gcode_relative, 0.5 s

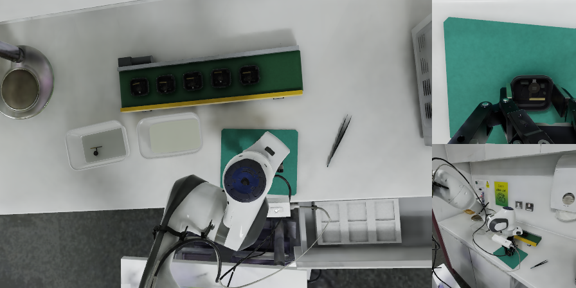R 483 -162 17, 0 -1 -100, -7 100 -1, 50. Camera 549 -210 917, -1 17 -99, 0 -99 -17

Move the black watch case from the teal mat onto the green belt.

G91 G1 X1.5 Y-0.4 Z21.0 A0.3 B0.4 C0.0 S9.7
